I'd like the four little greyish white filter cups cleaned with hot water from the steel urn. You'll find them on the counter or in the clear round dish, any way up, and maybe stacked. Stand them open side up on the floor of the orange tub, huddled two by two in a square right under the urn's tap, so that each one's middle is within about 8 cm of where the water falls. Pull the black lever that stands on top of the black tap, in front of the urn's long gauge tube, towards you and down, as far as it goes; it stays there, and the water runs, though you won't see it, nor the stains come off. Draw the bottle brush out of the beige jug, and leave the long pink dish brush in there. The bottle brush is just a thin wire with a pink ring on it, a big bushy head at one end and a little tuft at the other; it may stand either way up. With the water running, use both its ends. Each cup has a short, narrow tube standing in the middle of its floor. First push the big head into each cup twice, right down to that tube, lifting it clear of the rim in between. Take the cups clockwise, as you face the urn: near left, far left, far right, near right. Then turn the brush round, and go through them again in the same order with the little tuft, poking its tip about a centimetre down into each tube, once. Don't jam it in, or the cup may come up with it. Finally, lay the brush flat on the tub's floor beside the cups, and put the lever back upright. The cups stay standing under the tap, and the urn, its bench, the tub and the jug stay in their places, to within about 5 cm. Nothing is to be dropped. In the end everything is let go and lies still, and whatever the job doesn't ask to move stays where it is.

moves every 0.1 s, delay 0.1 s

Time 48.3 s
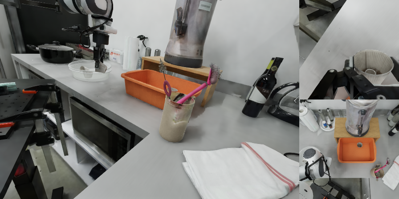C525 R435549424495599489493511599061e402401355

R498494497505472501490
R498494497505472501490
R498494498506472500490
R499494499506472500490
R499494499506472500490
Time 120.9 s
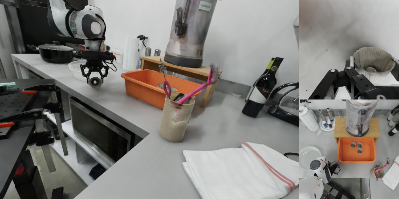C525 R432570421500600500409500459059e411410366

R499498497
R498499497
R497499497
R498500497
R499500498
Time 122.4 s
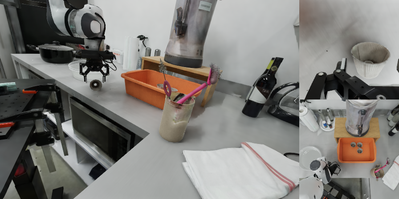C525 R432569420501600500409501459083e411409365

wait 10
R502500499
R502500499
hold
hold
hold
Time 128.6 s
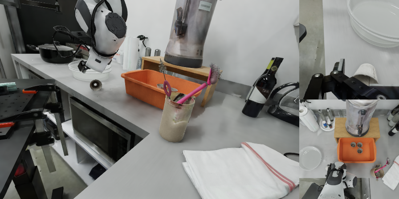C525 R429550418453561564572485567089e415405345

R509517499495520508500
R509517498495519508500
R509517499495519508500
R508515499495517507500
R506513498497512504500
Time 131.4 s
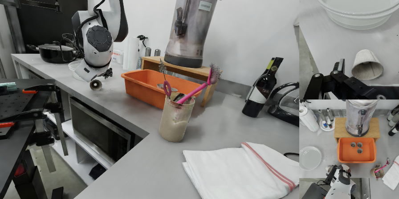C525 R433561418468560573591499541089e424412343

R498517503
R499514502
R499512502
R499511502
R499511502
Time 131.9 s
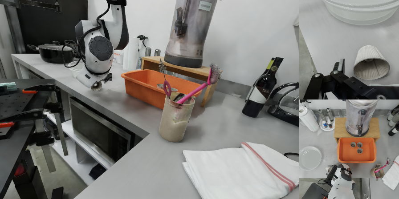C525 R432566419466560573591500542089e429417344

R499511503
R500510502
R500508501
R501505500
R501503499
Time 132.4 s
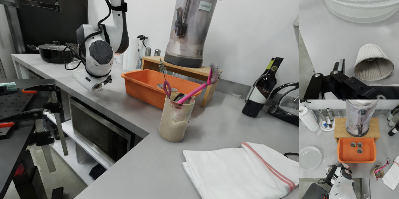C525 R432570420466560572590500543089e431420345

R501501499
hold
hold
R500501499500500500460
R500500499500500500460
R500499500500500500460
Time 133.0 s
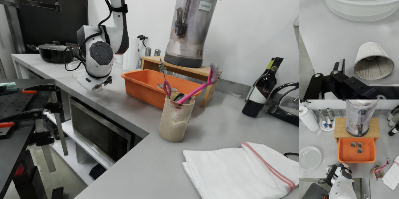C525 R432571420466560572590500543081e432421345

R500498500500500500460
R500498500500500500460
R500498500500500500460
R500498500500500500460
hold
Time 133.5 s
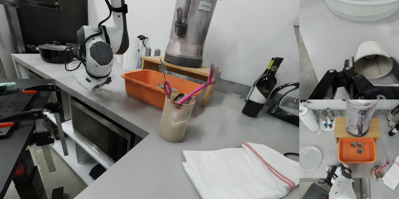C525 R432571420466561572590500543062e432421345

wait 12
R499485499
R500470498
R510452493498497497490
R518439487496493493490
R526429481494489489490
R530425478492488487490
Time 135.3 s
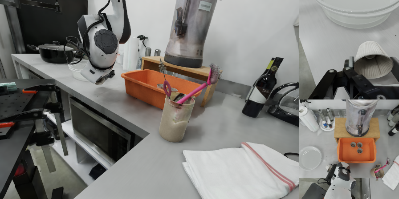C525 R437560420467562571589497545062e423412345

R534428476491487484490
R537434475490486483490
R539450478491486481490
R540464483491486481490
R530482489494489486490
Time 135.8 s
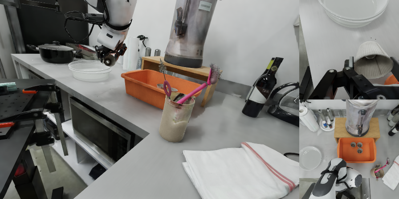C525 R452534415472575559579483559062e400397343

R534495496494489485490
R541504500494488482490
R549509504493486478490
R552511508493485476490
R554514510493485476490
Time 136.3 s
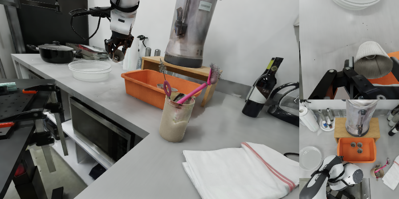C525 R463529414483585550565472571062e395395343

R555517511494484476490
R556520511493483477490
R556522510492483478490
R556525510491483479490
R555527510490482480490
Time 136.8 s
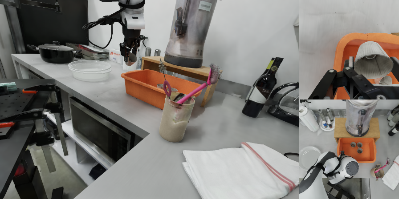C525 R478531416501592540541463584062e401398346

R554529510488482481490
R553531510487482481490
R552533510486484482490
R551534510485484483490
R550535509484484483490
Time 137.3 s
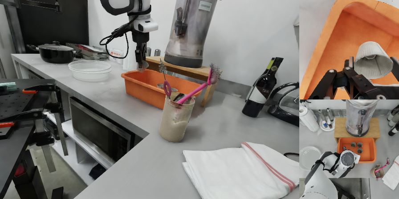C525 R492536418515595528516470594062e409403352

R550536509484483483490
R551537509483483483490
R551538508483483482490
R545545507485485485490
R538550506488488488490
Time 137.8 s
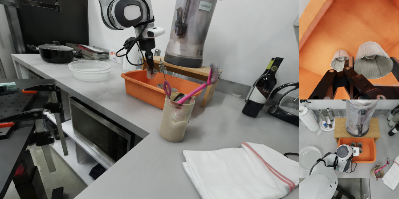C525 R507544420532594513491490599062e413412366

R528546504491491491490
R522544501494494494490
R517540499496496496490
R514535498497497497490
R512530498498497498490
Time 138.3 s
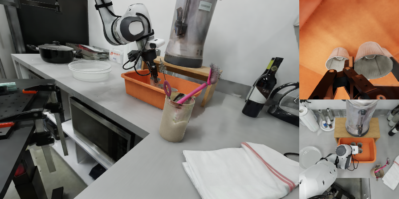C525 R512555422538592508484498599062e417421376

R511527498498497498490
R510526498498497498490
R510526498498498498490
R510526498498498498490
R510527498498498498490
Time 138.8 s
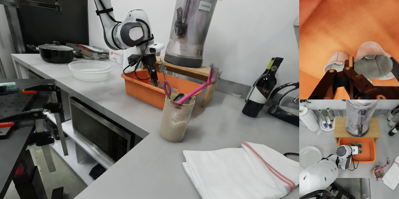C525 R513560422538592508483499599062e418425378

R509527498498497498490
R509525498498497498490
R509522498498498499490
R509519498498498499490
R509516498498498499490
